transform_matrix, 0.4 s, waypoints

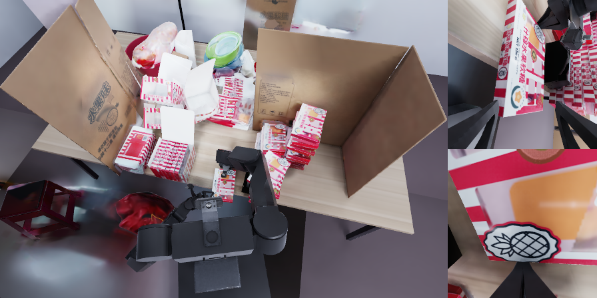R 498 -126 17, -3 -22 -98, 38 90 -22, 0. L 321 22 63, 47 -76 -46, -6 -54 84, 63. Camera -158 -43 1390, 50 -3 -86, -11 -99 -2
right matrix: -0.926 0.375 -0.034 0.498 0.373 0.902 -0.219 -0.126 -0.051 -0.216 -0.975 0.017; gripper: 0.000
left matrix: 0.881 -0.058 0.469 0.321 0.367 -0.542 -0.756 0.022 0.298 0.838 -0.457 0.063; gripper: 0.063

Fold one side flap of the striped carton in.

right matrix: -0.714 0.694 -0.094 0.514 0.698 0.716 -0.015 -0.136 0.057 -0.076 -0.995 0.142
left matrix: 0.882 -0.057 0.469 0.321 0.367 -0.542 -0.756 0.022 0.297 0.838 -0.457 0.063
